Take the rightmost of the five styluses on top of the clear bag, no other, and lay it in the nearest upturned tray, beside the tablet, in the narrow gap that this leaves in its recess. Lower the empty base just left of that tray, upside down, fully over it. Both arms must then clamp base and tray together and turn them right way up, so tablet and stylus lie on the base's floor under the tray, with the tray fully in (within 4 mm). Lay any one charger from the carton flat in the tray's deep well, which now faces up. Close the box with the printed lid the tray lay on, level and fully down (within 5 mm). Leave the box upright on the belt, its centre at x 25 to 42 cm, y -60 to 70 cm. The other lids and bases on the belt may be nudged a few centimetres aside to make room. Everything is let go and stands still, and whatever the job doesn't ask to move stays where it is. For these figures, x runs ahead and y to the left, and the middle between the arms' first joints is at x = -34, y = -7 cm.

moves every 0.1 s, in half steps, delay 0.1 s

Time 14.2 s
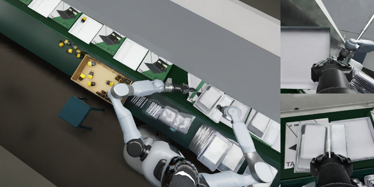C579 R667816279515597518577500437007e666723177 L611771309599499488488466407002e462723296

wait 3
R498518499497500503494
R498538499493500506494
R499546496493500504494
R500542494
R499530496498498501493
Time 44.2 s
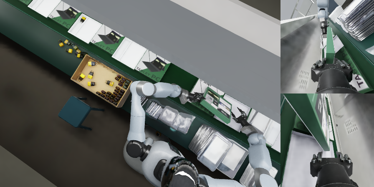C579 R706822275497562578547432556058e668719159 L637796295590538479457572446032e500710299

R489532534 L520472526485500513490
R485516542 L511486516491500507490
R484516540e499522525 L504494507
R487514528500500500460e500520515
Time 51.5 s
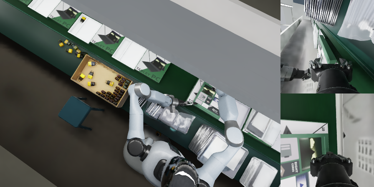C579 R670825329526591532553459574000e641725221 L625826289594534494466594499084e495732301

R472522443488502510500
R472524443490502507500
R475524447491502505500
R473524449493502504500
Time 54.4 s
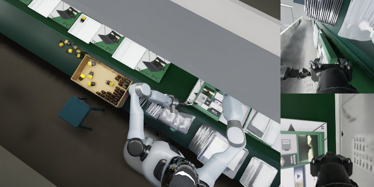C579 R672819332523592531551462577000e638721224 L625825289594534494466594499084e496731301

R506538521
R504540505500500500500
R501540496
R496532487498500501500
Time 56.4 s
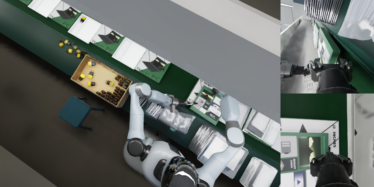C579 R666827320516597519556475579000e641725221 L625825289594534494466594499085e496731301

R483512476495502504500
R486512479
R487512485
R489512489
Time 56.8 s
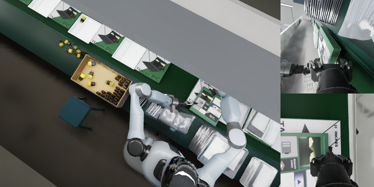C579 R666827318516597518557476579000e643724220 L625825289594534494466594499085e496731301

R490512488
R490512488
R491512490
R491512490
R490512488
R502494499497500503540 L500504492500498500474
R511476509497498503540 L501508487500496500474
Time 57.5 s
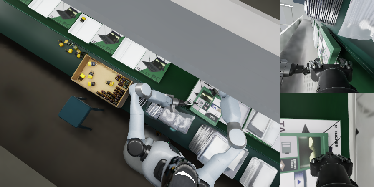C579 R666827318515597518557477579005e642723220 L625826289594534495466594499079e496731301

R525456508499500502540 L503510481500494500481
R531442498500500500534 L506508478499496498494
R540442481508498500521 L505504480498500499460
R545448467515496502511 L499506488498500501460
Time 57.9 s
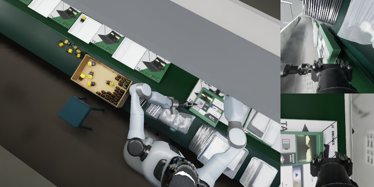C579 R671817318514597519556476579055e644720218 L625827287594534498466594498050e497733301

R525474472509496504500 L500500494498500501460
R517484470513492503500 L502498493498500501460
R522484461522488504500 L503500495500500500460e512492499
R533486454518494503500 L503500495500502500460e513490501
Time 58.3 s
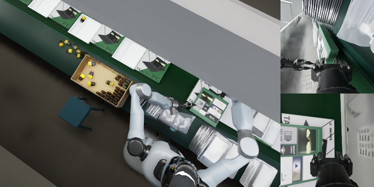C579 R678812311511594531553468578057e654715204 L625828287594534499466594497042e497733301

R526486458518492503500 L501500496
R518484460522486506500
R533488454518494503500
R531488456519494503500 L500488500495500497490
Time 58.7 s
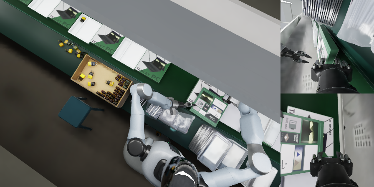C579 R687810301508590544551459576057e663715185 L625828287594534498466594498042e498732301

R522482459524488504500 L500476500488500495490
R535488453518494503500 L501474502490500494490
R530490458518494503500 L500466508487498491490
R523486464520490505500 L502458508482496488490
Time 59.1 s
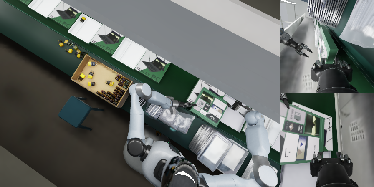C579 R690806295501582557546449572057e667716170 L626823286595531495469594490040e496731301

R535490455518494503500 L503458512483496490462
R520496474511498501500 L502474506490498494463
R510496483509498502500 L502474508492498494464
R508494483509496502500 L505470509490496492465
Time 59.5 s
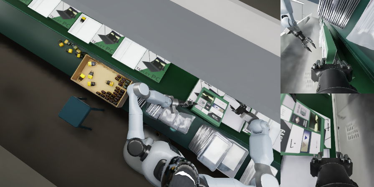C579 R696804288498576565545442568057e668719159 L626818288596526494473594480036e492731301

R518496476509496502500 L505468509490496492490
R516498481509498502500 L504472507490496492490
R515498486506498500500 L502476508492498494490
R511498487504498501500 L502480508494498493490
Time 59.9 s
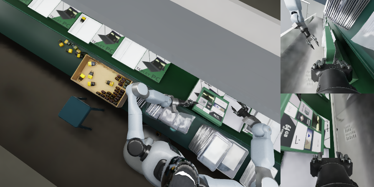C579 R698803285495572569544439566057e668720156 L626814289597522494477594474033e491731301

R511496489504498501500 L502482508495498495490
R511498489504500501500 L502480508493496496490e500492500
R511498489504500501500 L502482508493496496490
R506500492 L502486506
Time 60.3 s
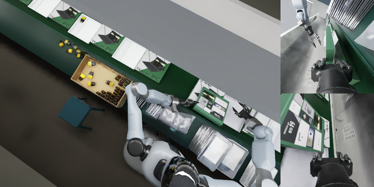C579 R700803283494570571543438565057e668720154 L627811290598521495479593470032e490731301

R505500496 L501492502
L501494502
L501494502
L501494502
L501494502
L501494502
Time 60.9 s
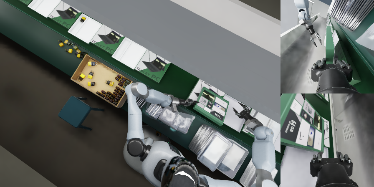C579 R700803283494570571544437565057e668721153 L627811290598520495479593469032e490730301

L501496502
L501496502
R509522493509498502500 L510472512488500508490
R519540486515494502500 L517448522476500517490
R522562481509496502500 L523438531471502523490
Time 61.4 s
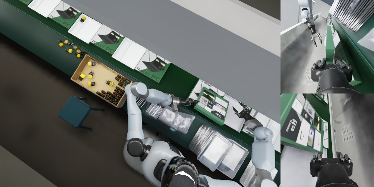C579 R702807282492564576542433561057e668724154 L629805292596527492472586458031e489724301

R519558493507498502500 L524440533471500523490
R506554507 L524446535474500520490
R502558508 L525452537476500519490
R499554513 L524462533480502516490
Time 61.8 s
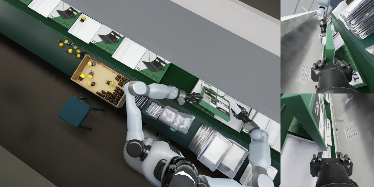C579 R704816282490562578542432560057e668728158 L633796298592538487462572443031e489716300

R495556514 L521470530484502511490
R490542524 L511486518493500504490
R483530530 L504492507
R479520537 L502496501
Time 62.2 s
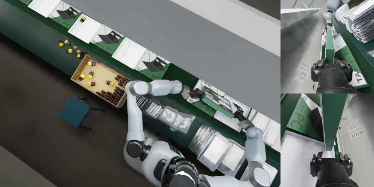C579 R701825287490563577542432560057e668732164 L635793301589541483458566438031e491713300

R479520537 L502496501
R485514529500500500460 L502496501
R491510519500500500460 L502496501
R498504509500502500460 L502496501
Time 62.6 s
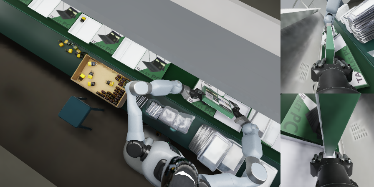C579 R698828292490563577542432560030e667734169 L635793301590541483458566438031e491713300

R501500504500502500470
R501500502500500500471
R501500502500500500471
R496476509504500491490 L487490491503502489490
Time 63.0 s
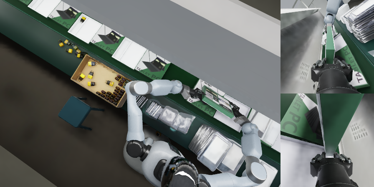C579 R698828293490562577542432560030e667733168 L635793302590541484458567438030e490714300

R492452515507498481490 L473482485505502480490
R483438515511494478490e504458476 L464482481503500474490
R481442514511494480490e502462479 L465484479505502474490
R480444512509494481490 L466484476506502476490
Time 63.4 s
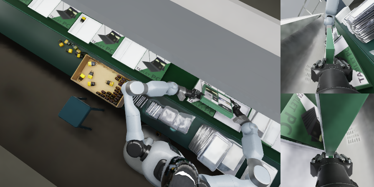C579 R697817296497557582531423555030e668728165 L629789300595527485469576443031e483717300

R479444514509494481490 L466484476506502476490
R477438515511494480490 L466484474508502475490e460538497
R475438513513494480490 L466484474508502475490
R477442513512494482490 L472482475506504478490
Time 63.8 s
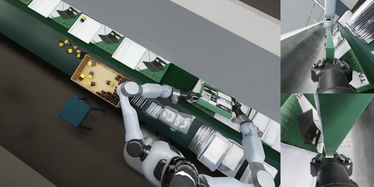C579 R693805299502551586517415550030e668724161 L622786297598512486482584450031e476722300

R486466508506496490490 L484488480502504485490
R487472506506496492490 L487490483503502489490
R487470506508496492490 L487490483505502488490
R485468506506496492490 L486492485505502488490
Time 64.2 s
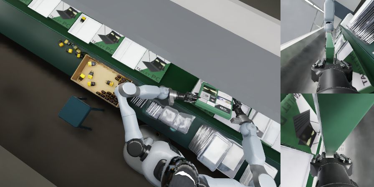C579 R690798301503546589509411545030e668722158 L619784294599503484490588453031e472726299

R487474506505496495490 L488494487504502491490
R489478505505498495490 L490494488502500493490
R491482505505498495490 L493494490502500493490
R491482505505498496490 L495494489502502493490
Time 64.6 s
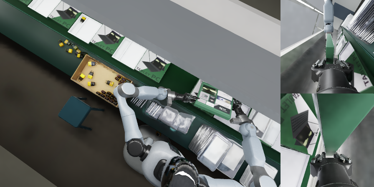C579 R689794302503543590505410543030e668721156 L617783293599499484494590456031e471728299

R493484504503498497490 L495494491500502494490
R493482504503498497490 L493494491500500494490
R493482504 L493494491500500494490
R495490504 L496496493
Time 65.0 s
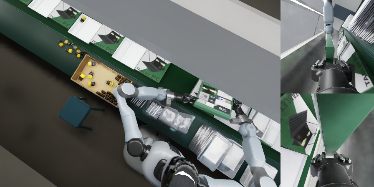C579 R688791302503541591502409541030e668720156 L616782292599495483497590458031e470729299

R497494503 L498498494
R497494503 L499498496
R499494502 L499498496
R499494502 L499498496
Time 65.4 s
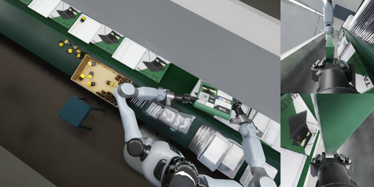C579 R688791302503541591502409541030e668720156 L616782292598495483497590457031e470729299

R498496501
hold
hold
hold
R487470506508496492490 L489494491508502492490
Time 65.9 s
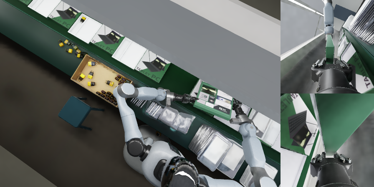C579 R687790303503540592501408540030e668720155 L615781291598494483499591458031e469730298

R474444511515492486490 L479486483516502483490
R468436513516490483490 L475486486516500481490
R465440510517488485490 L475488484517502481490
R462438506519488484490 L475488484520502482490
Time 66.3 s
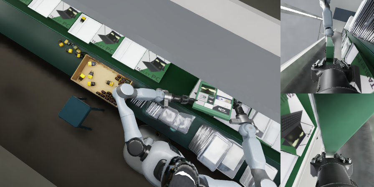C579 R682779305501530595490405530030e668719153 L611778288597483480510594468031e468732298

R464440506517488485490 L476490488519500484490
R461440502517488487490 L476490488520500484490
R459440501519486486490 L475490486522502483490e504494501
R460444499518486489490 L476492490521502486490e507490502
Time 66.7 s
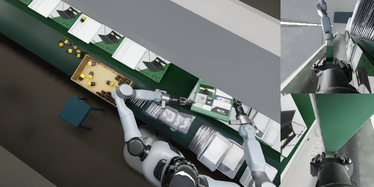C579 R675766306495517598478404516030e667718150 L606775283593475475521596482031e467734297

R459444495518484489490 L477492492524502489490
R454440492520482488490 L475494492526500489490
R456448491518484491490 L476496496524500489490
R455452488518482491490 L474496497525502493490
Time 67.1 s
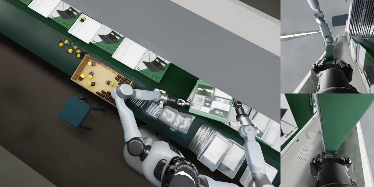C579 R667755305485505599470405500030e667718148 L601772280590471468530595497031e466733297

R452450482520478488490 L474496495529502494490
R458456483516480491490 L477496500525500493490e491480498
R459460478516480491490 L476498496526502495490e491478496
R452456470518476489490 L471498493532504495490
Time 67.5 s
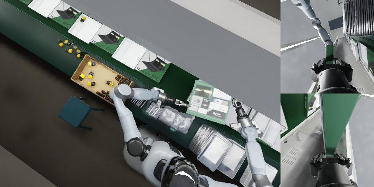C579 R659745302472494596464408484030e667718146 L595771277587473459535593513031e463730296

R462466475514482492490 L478498502524502497490
R463470471514480490490 L476498504525504499490
R456468460517476487490 L471500500533506499490
R469476471512482490490 L479500508525502499490
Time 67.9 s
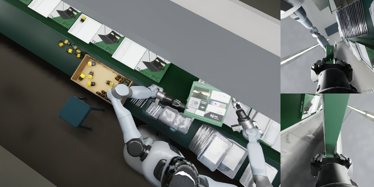C579 R650737295456485588461415466030e667718145 L589769274584481449538587531031e459725295

R468480467511482489490 L479502508525502499490
R459478455516476483490 L472504506534506501490
R455476448519474480490 L468500513539508499490
R456480448519476478490 L471502516539508499490
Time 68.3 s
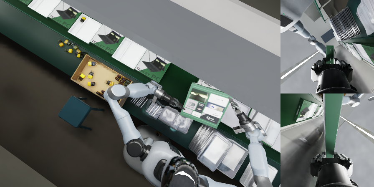C579 R642732286440482578457425450030e666718144 L583770273580494440542578547031e455721293

R458488447516478475490 L472504520537508500490
R461492449515480473490 L473504524537508500490
R462496452515482471490 L477506529539510499490
R462502454514482469490 L477508531539510499490
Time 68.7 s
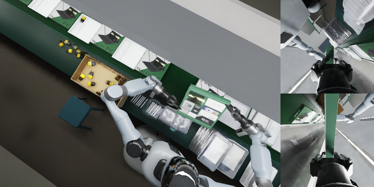C579 R635730277428486568453438437030e666717142 L577771275574509434546565561031e453716291

R464506458514486467490 L483510536539510499490e492486494
R465510462513488465490 L485510537539510499490e496488495
R466514466511490464490 L488510545537508498490
R465518472510490462490 L490512546538510496490
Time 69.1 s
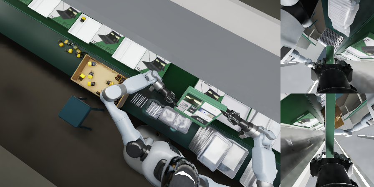C579 R628732269420499560446456428030e665716138 L573774281568528432552547572031e453713290

R466522480510494462490 L495516549538510496490
R470526488510496462490 L498516554538508496490
R472530495508498461490 L500520560536506496490
R473532501508498461490 L504522565536506496490
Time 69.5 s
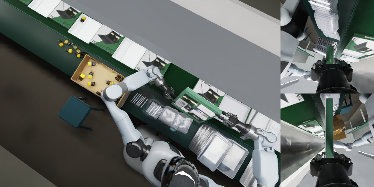C579 R621737266421520557439480423030e664714135 L571780291563546437559524577031e456710291

R474536511508500461490 L507524571538504496490
R476538517508500461490 L510526574538504494490
R478538525508502461490 L511528576533502493490
R481538530506502463490 L513530575531500493490
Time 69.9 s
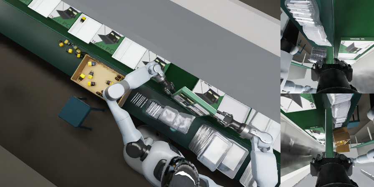C579 R617743269428536559436498423030e664712135 L571785303562558447563505578031e458708292

R487528520503502474490 L511520553522498496490
R490530524504502476490 L511520553522498496490e518490503
R491538534505504472490 L514528565526498495490
R490534532503502474490 L511524561524496496490
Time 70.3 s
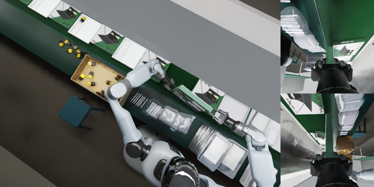C579 R614749275437547562436513424030e664710138 L573790314563565457563490577031e461707293

R492534531504502476490 L511522561521496494490
R494538539505504474490 L512528567523496494490
R494540537505504474490 L512528567523494494490
R494540539505504474490 L512528565523494494490
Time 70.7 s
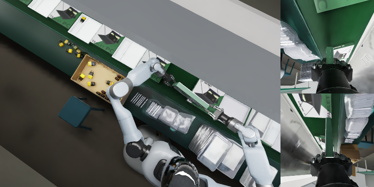C579 R613756282447555565438527426030e664706145 L575796326566569469561476575031e464708294

R495542543505504474490 L513530569523494494490
R496544545505504474490 L513532569523492494490
R500546546505504474490 L511530570521492494490
R501544548505504474490 L510530572521492494490
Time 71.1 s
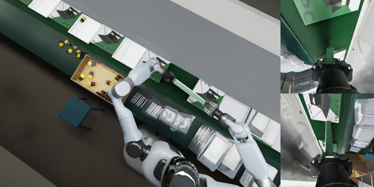C579 R612763290460561568443541429030e664702153 L577802339569571483557462573031e466709295

R501544549506506476490 L512530573523490494490
R502532531504504484490 L507518548515492496490
R506536529503504482490 L505518548513492496490
R508540543506506478490 L510522566519490495490e506528507
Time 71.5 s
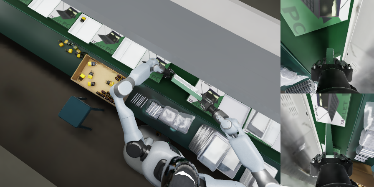C579 R611771299472563572448553433030e663700165 L579808351571570498552450569031e469713297

R504546553506504476490 L508530575521490494490e508534508
R504532536504502484490 L506518552515492494490
R508532537506504484490 L507516554515490494490
R511540547507506479490 L510518568519488493490
